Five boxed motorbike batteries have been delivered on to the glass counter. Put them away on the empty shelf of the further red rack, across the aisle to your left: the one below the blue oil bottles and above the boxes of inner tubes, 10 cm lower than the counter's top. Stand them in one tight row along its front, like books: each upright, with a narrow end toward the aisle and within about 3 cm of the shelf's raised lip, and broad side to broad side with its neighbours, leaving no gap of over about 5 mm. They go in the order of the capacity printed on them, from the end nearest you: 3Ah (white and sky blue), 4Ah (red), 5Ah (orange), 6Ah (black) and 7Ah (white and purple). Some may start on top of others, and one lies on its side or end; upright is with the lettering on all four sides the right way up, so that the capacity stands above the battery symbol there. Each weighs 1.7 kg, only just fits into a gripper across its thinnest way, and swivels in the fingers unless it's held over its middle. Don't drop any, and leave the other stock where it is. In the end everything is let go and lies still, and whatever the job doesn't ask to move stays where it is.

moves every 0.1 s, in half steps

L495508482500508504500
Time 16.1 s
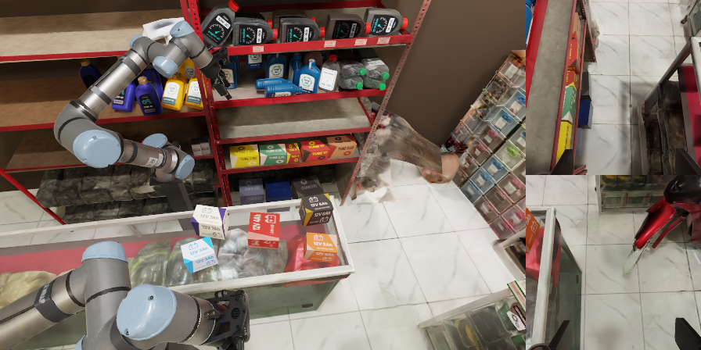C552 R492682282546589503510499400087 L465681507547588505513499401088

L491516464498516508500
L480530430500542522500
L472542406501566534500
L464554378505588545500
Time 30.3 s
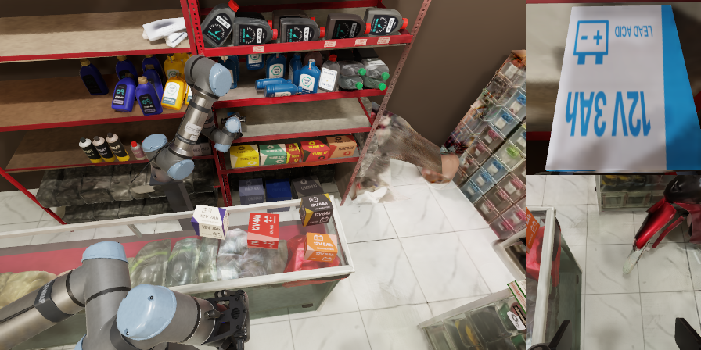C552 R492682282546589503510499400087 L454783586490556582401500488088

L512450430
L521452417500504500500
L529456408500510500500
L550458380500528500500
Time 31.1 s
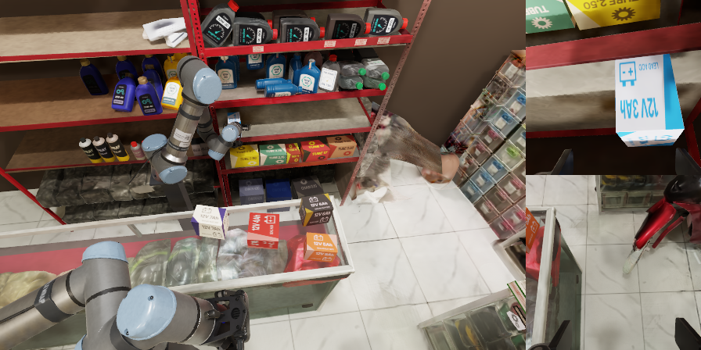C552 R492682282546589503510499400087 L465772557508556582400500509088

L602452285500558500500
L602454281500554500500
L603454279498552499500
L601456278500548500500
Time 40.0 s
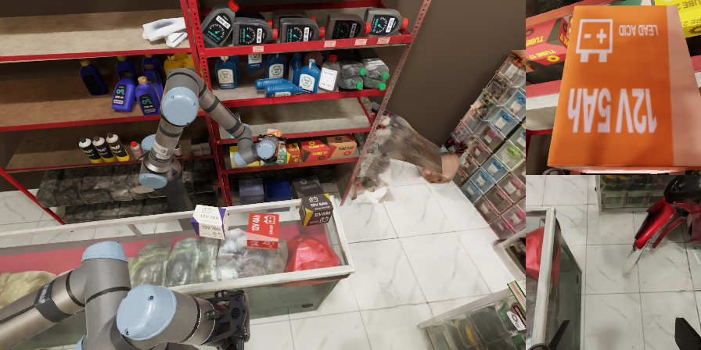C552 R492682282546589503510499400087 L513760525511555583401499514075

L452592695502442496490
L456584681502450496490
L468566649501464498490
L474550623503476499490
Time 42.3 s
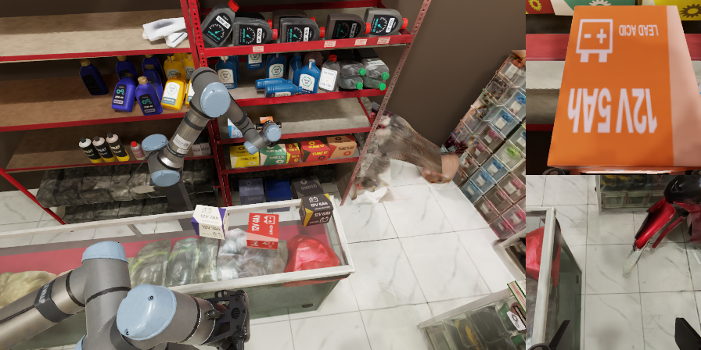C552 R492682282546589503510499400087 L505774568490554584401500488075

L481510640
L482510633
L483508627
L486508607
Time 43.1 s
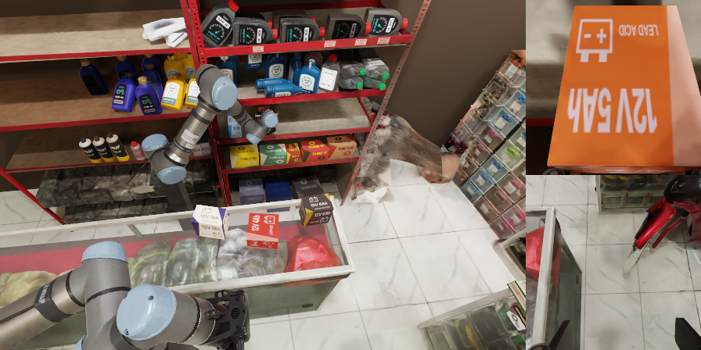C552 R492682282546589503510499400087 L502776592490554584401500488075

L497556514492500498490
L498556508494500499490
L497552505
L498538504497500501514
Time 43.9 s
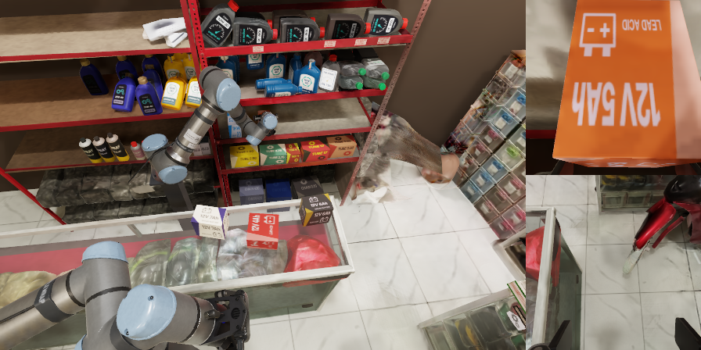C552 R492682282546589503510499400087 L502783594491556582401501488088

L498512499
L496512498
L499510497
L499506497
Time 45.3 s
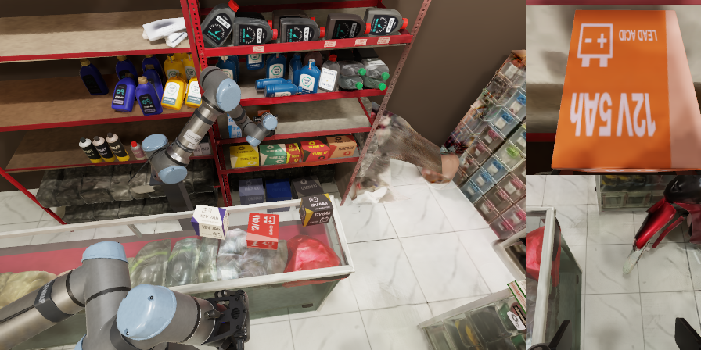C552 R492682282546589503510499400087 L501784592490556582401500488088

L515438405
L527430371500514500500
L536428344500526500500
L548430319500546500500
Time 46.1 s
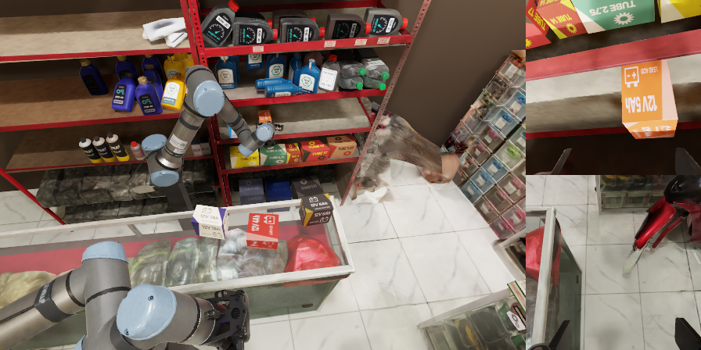C552 R492682282546589503510499400087 L512768554516557581402500519088

L571442272500568500500
L570444269500566500500
L570446269500564500500
L569448267500562500500
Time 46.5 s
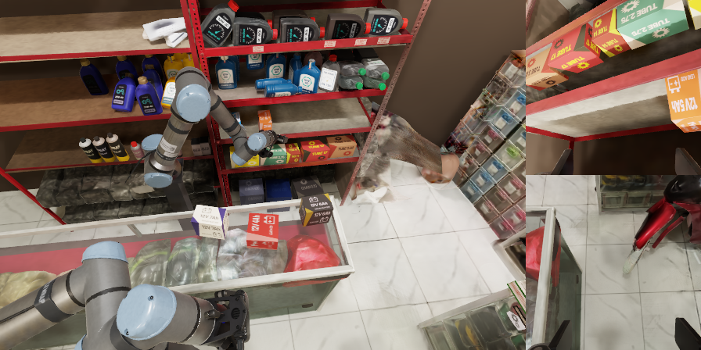C552 R492682282546589503510499400087 L521761526537557573411500545088

L567448266500560500500
L566450265500560500500
L566452263500558500500
L566454263500558500500
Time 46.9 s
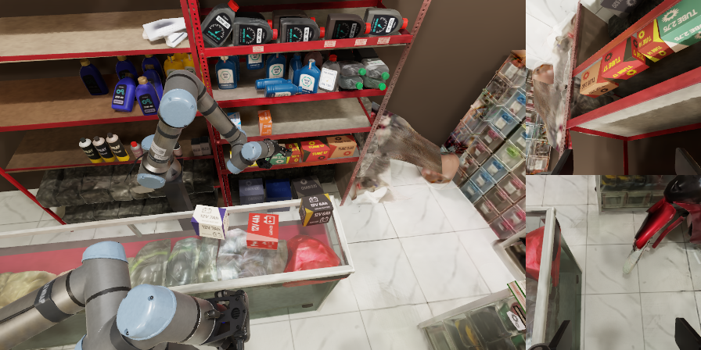C552 R492682282546589503510499400087 L529755498554557562425500566088

L566454263500558500500
L565456262500558500500
L565458262500560500500
L564460260500562500500
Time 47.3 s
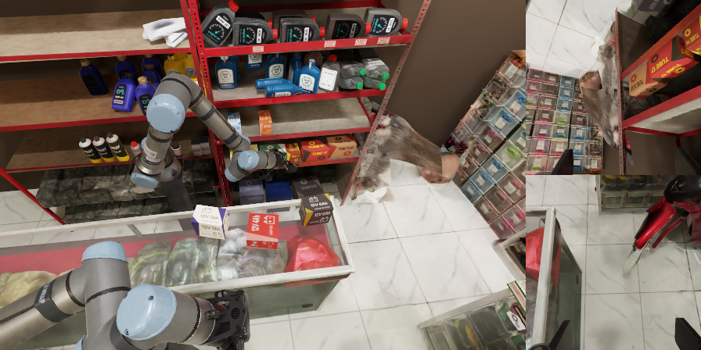C552 R492682282546589503510499400087 L537750470567557547443500582088

L564462260500564500500
L564466260500566500500
L564470260500568500500
L564478269500556500500
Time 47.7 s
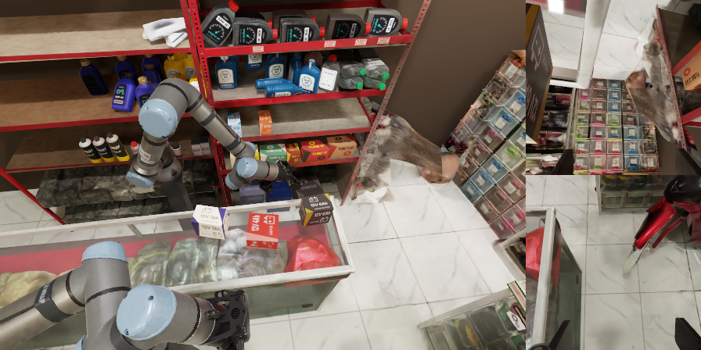C552 R492682282546589503510499400087 L545746441578557527467500594088

L563484275500546500500
L557498314500530500500
L550510351500518500500
L537512402500510500500
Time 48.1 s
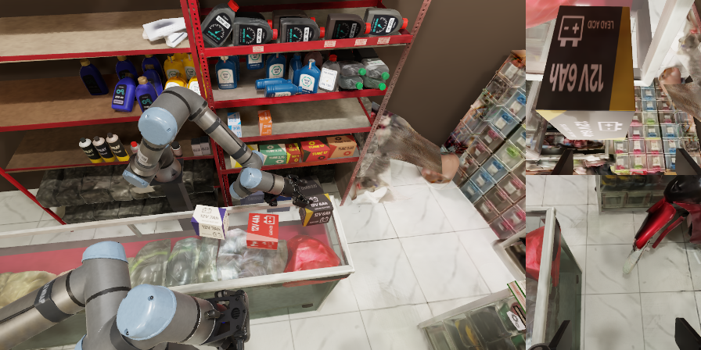C552 R492682282546589503510499400087 L551745418581557515481500598088

L524512443
L513508469
L507506486
L504504493
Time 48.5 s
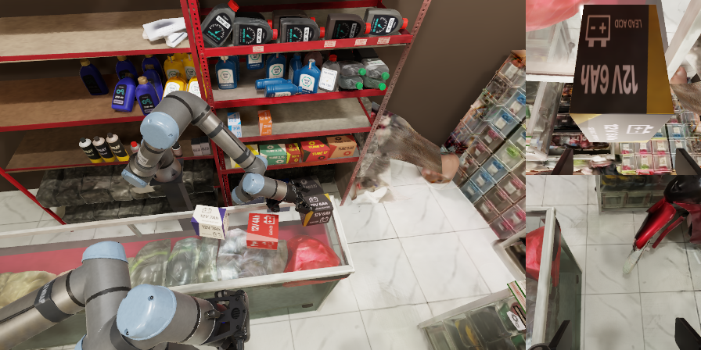C552 R492682282546589503510499400087 L553746413581557514483500599088

L504502497
hold
hold
hold
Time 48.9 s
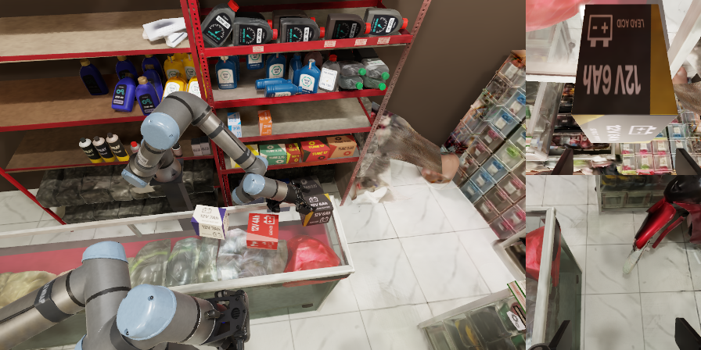C552 R492682282546589503510499400087 L554746413581557514483500599088

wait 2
L508510502
L519520502
L527530504
L535536506
L540540509
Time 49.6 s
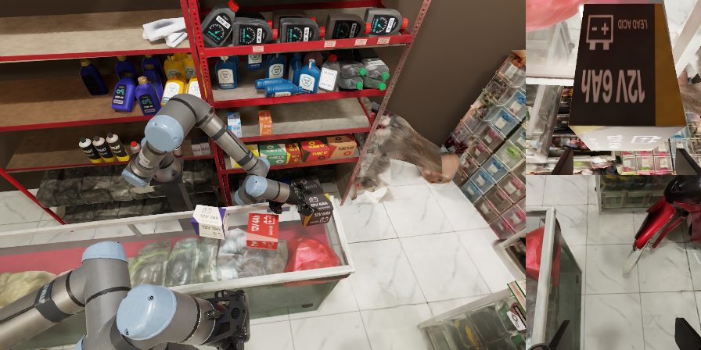C552 R492682282546589503510499400087 L557749413581557514483500599088

L547542509
L544538510
L542536509
L530526508
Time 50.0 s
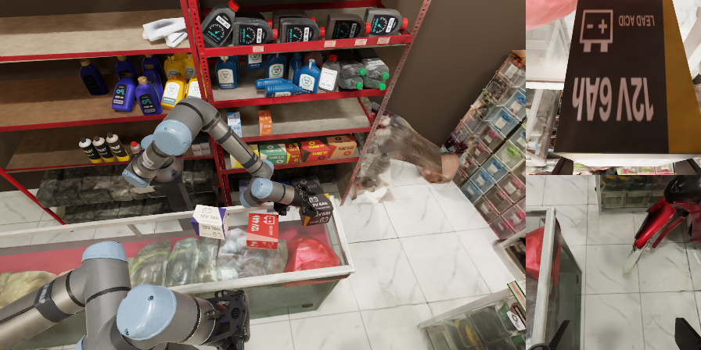C552 R492682282546589503510499400087 L562754414581557514483500599088

L520516505
L512508503500500500460
L508504502500500500460
L505502503500500500460
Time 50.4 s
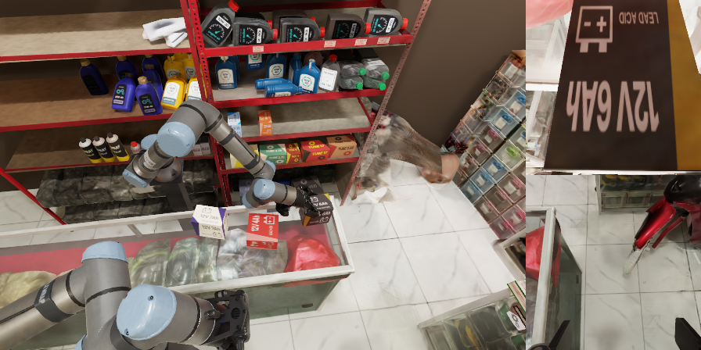C552 R492682282546589503510499400087 L563756414581557514483500599084

L504500502
L504500502500500500460
L502500501500500500460
L502500501500500500460
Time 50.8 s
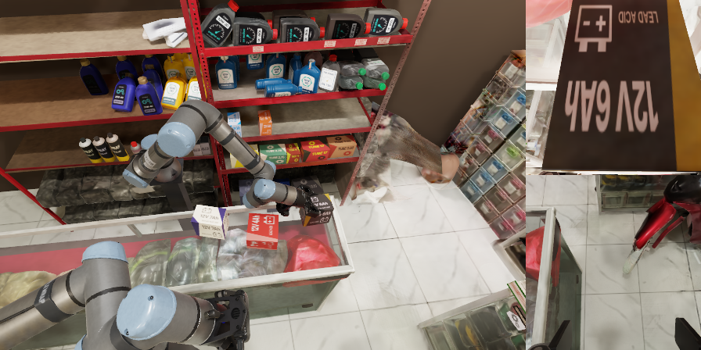C552 R492682282546589503510499400087 L564756414581557514483500599080

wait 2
L499486502
L499472502
L497468510500494500490
L495462520501486498490
L491460547500470496490
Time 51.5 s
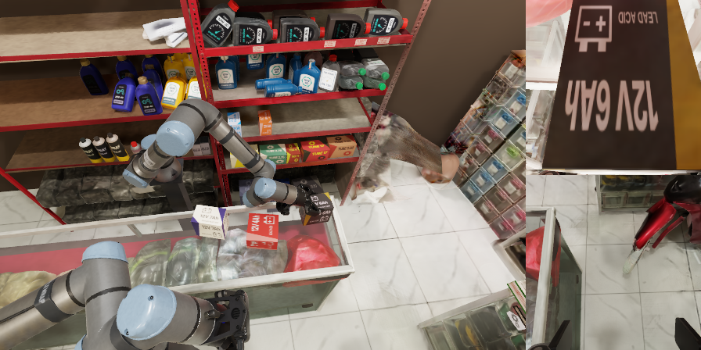C552 R492682282546589503510499400087 L564754415580558516481499598080

L487462567501456494490
L477464607501440494490
L469464641502428492490
L460466674502422492490
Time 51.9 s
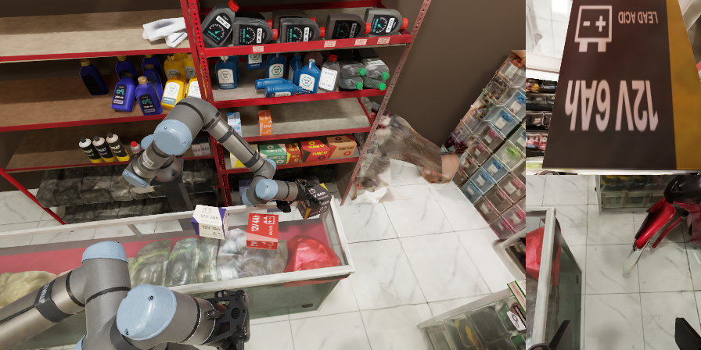C552 R492682282546589503510499400087 L561752427575557534460499591080

L455468698504418493490
L450476718504420493490
L446482725504422493490
L444488729505426494490
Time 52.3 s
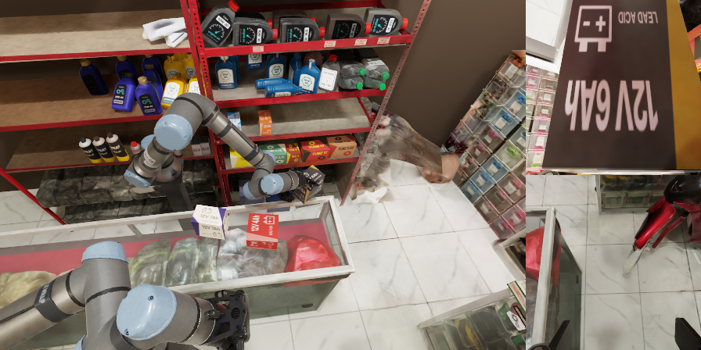C552 R492682282546589503510499400087 L556750452561555557432499573080

L443492730505428494490
L442500730505430494490
L442504730505430494490
L440512729504430495490
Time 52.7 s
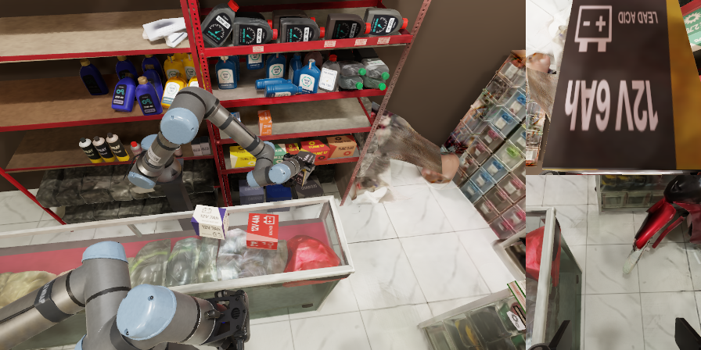C552 R492682282546589503510499400087 L549751479542553574413499550080

L440516729504430495490
L441524727506430496490
L440530724506430496490
L442538723506428496490
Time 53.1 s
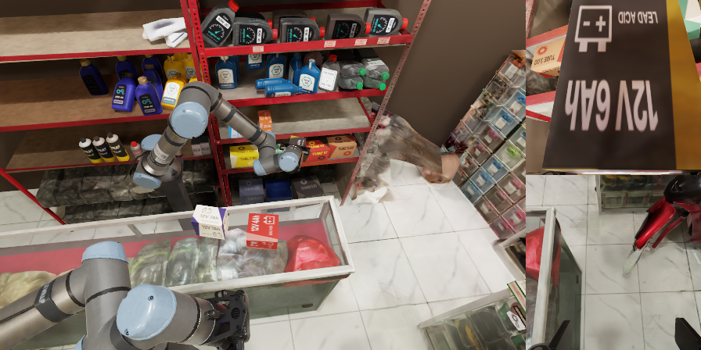C552 R492682282546589503510499400087 L542755507519552583403499523080

L441544721508426497490
L444546715505436498490
L445550709505446498490
L451548692505464498490
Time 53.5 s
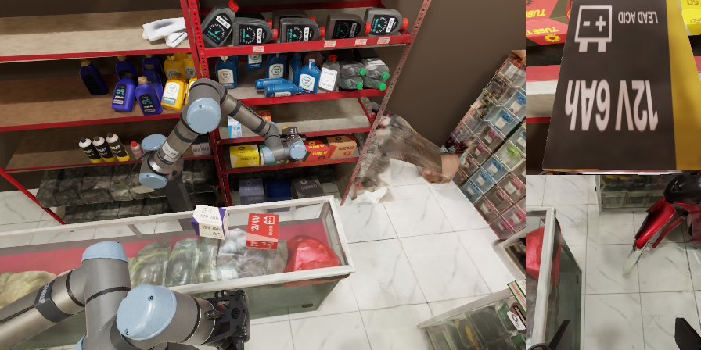C552 R492682282546589503510499400087 L535762532496550587400499496080

L454546676503478499490
L466538643503488499490
L473530616503494499490
L480520577
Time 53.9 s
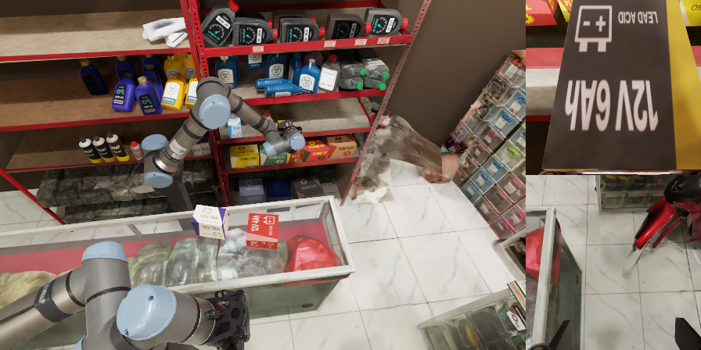C552 R492682282546589503510499400087 L531767551490549586401499489080

L488510548
L494502526
L497498514
L499496506
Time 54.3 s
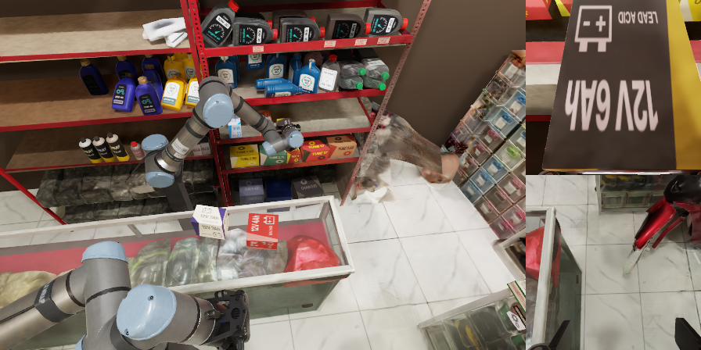C552 R492682282546589503510499400087 L530769556490549587401500488080

L500496500
L500496496
L500496496
L500496496
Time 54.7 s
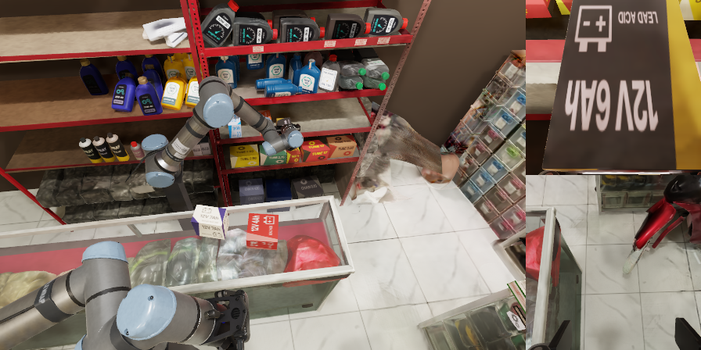C552 R492682282546589503510499400087 L530769556489549587401500488080

L503496495
L503496495
L502498496
hold
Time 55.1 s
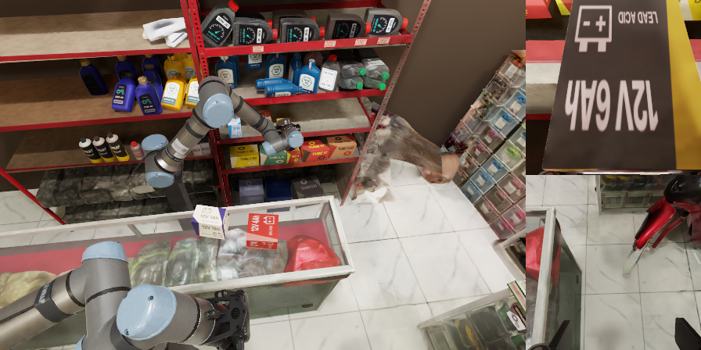C552 R492682282546589503510499400087 L530768555489549587401500488080

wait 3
L498502517
L498502532
L493506559
L490510584
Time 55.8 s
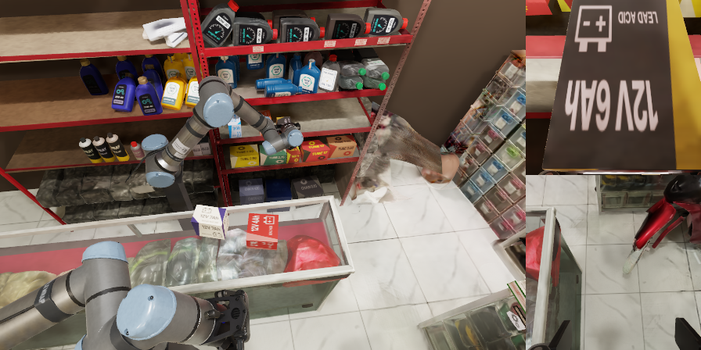C552 R492682282546589503510499400087 L530768558490548587401500488080

L486514607
L483514625
L481512635
L481512640
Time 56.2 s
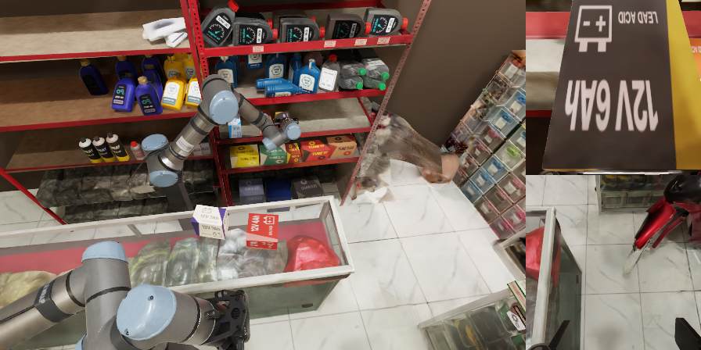C552 R492682282546589503510499400087 L528769572490549587401500488080

L481510635
L482508629
L485508608
L488506590
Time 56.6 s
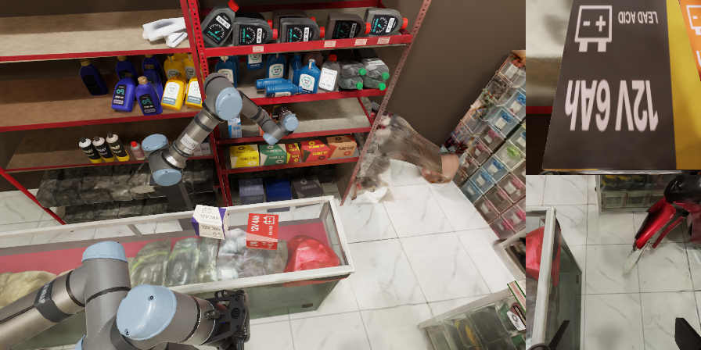C552 R492682282546589503510499400087 L526769587490548587401500488080

L491520564496500500490
L493534546492500498490
L495548533487500498490
L497558525486500497490
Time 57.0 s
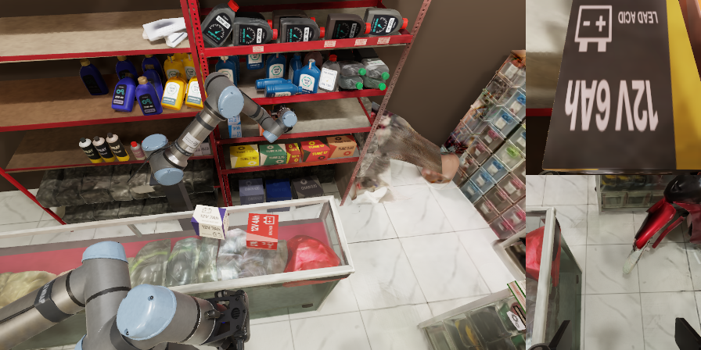C552 R492682282546589503510499400087 L525772594490551586401500488080

L498558517487500498490
L497556512489500499490
L498542508494500499514
L496530507496500500508
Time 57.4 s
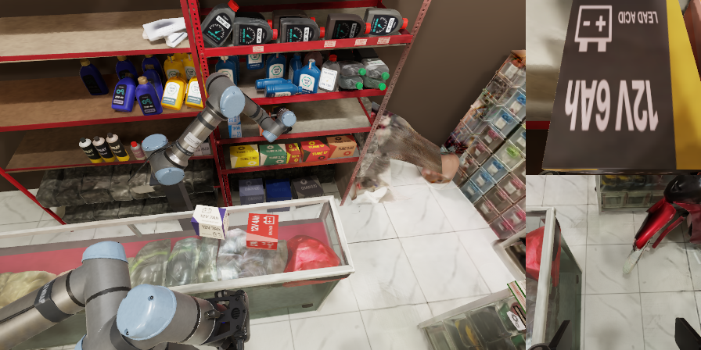C552 R492682282546589503510499400087 L525778595490554583401500488080

L497520505497498501508
L498512504500498500508
L498508504500498500508
L497512501
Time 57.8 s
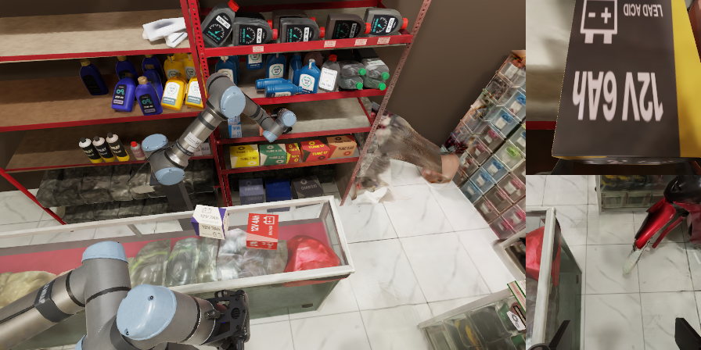C552 R492682282546589503510499400087 L525778596490554583401501488088

L498514499
L498510499
L498506499
hold
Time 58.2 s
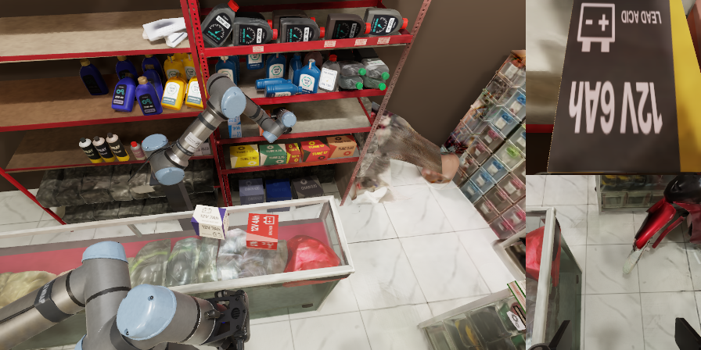C552 R492682282546589503510499400087 L525780596490555583401500487088

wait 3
L502486481
L505472462
L507458441
L510446425
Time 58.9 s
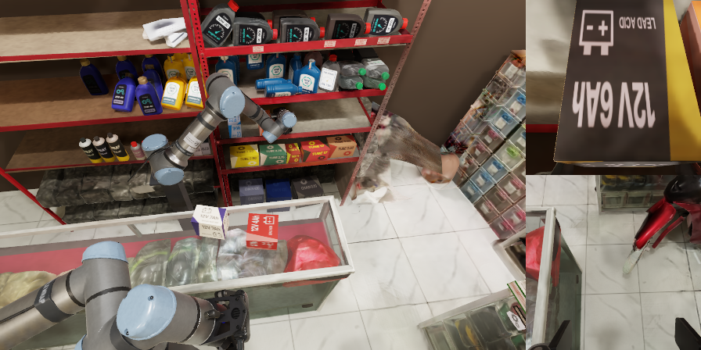C552 R492682282546589503510499400087 L525778592489555583401500487088

L499450406498498499500
L489456390496496500500
L470462356482482496500
L453468326471470495500
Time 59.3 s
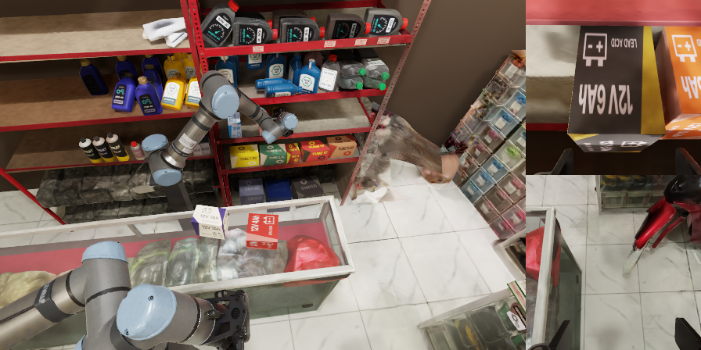C552 R492682282546589503510499400087 L524773580488558581401500485088

L442470300462460491500
L431474282457454488500
L424474272456450485500
L421476266457450483500
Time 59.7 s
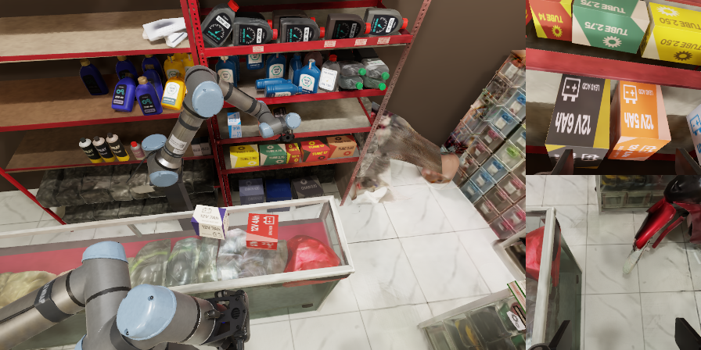C552 R492682282546589503510499400087 L517770555478571567405501468088

L420476263460452483500
L421478261460454483500
L421480259462456482500
L424480258465456481500
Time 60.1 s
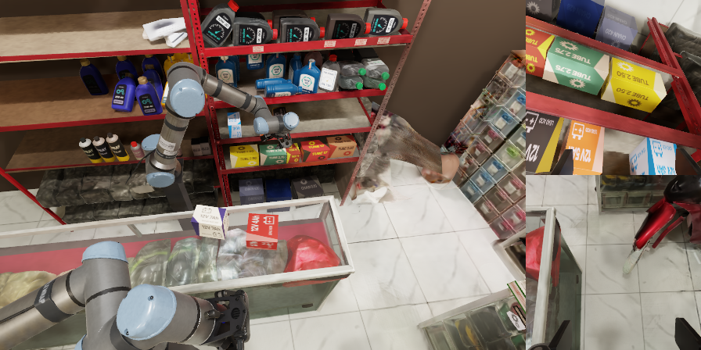C552 R492682282546589503510499400087 L508768527472583548414501450088

L427482257466458479500
L429482258468458478500
L429484258469458476500
L430484259470460474500
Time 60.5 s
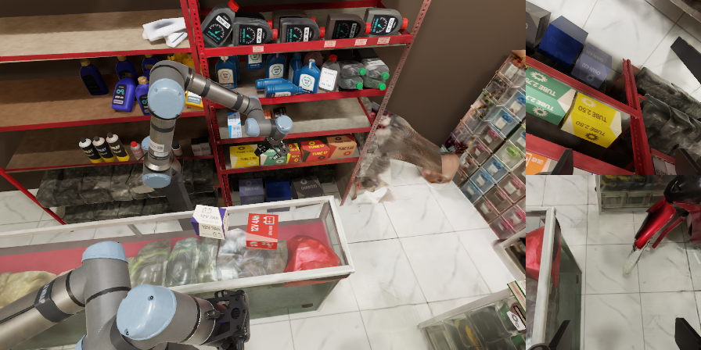C552 R492682282546589503510499400087 L499766498474591532424500435088

L433486258471460473500
L435486259472460471500
L438486258473458469500
L440488257474458467500
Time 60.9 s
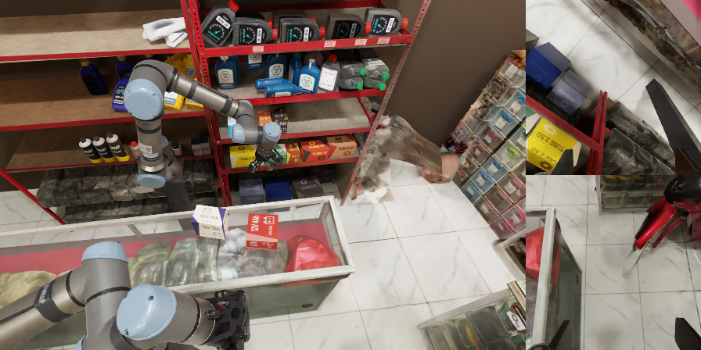C552 R492682282546589503510499400087 L492765469481597517436501423088

L440488257475456465500
L443490256475456464500
L445490257476454462500
L446490258478452458500
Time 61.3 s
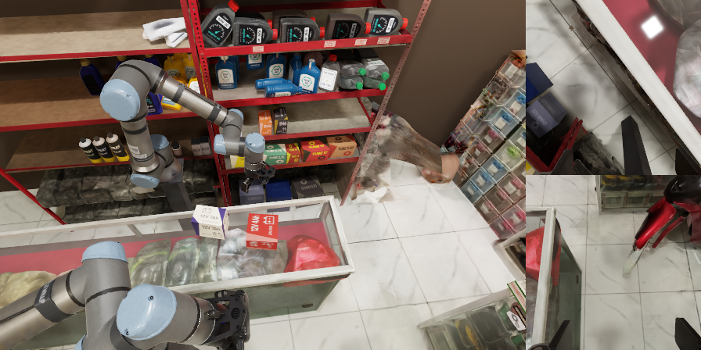C552 R492682282546589503510499400087 L486764443492600506449501414088

L448490259478448454500
L450492260480446450500
L454492271480442446500
L457494281482438440500
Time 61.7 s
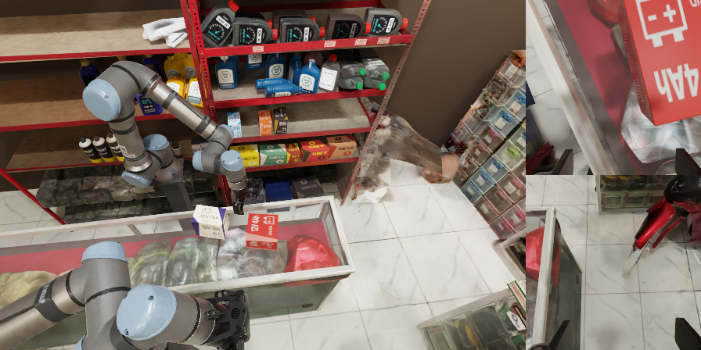C552 R492682282546589503510499400087 L480763411514599498473502404088

L465498316486448451500
L471502350491460460500
L479502396493474474500
L487502436496486485500
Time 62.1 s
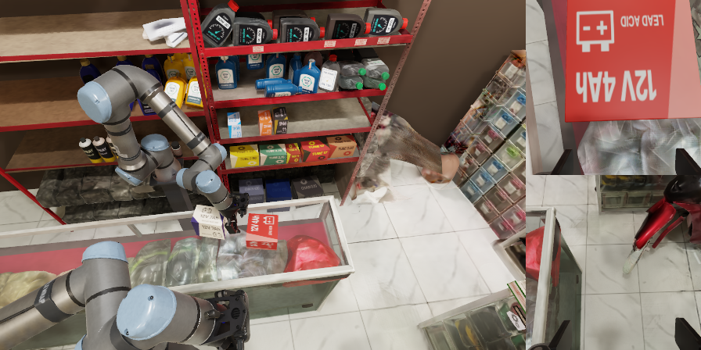C552 R492682282546589503510499400087 L476763393532595498491501400088

L493498463497492492500
L498498481
L500498491
L501498494
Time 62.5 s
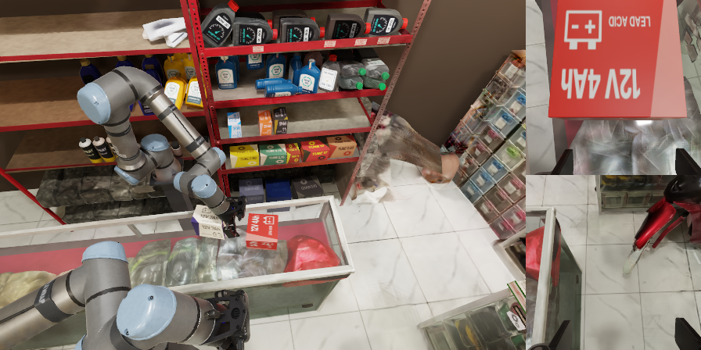C552 R492682282546589503510499400087 L475763390534594498494500400088

L502498496
hold
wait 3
L504514502
L509530500
